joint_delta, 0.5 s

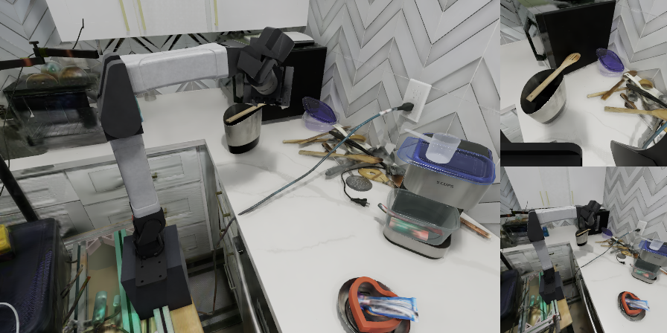R joints 11 91 92 -40 -40 -26, 389 171 272, 47 74 -48, 84 -54 -1, 73. Camera 113 -496 563, 25 78 -57, 95 -32 -1

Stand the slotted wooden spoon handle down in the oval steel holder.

R532564531541486594500
